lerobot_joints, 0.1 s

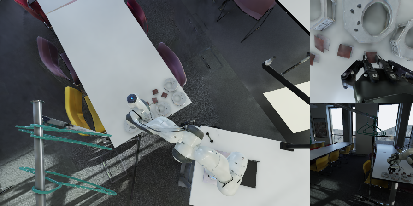R joints -16 60 -12 -69 14 128 0, 685 -311 15, -1 0 -100, 53 85 0, 34. Camera 469 -36 1442, 6 -25 -97, -98 -22 0
{"j1.pos": -16.2, "j2.pos": 60.3, "j3.pos": -12.0, "j4.pos": -68.9, "j5.pos": 14.3, "j6.pos": 127.6, "j7.pos": 0.4, "grip.pos": 39}

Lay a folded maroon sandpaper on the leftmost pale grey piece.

{"j1.pos": -16.3, "j2.pos": 58.9, "j3.pos": -11.8, "j4.pos": -70.0, "j5.pos": 14.3, "j6.pos": 127.6, "j7.pos": -0.1, "grip.pos": 0}
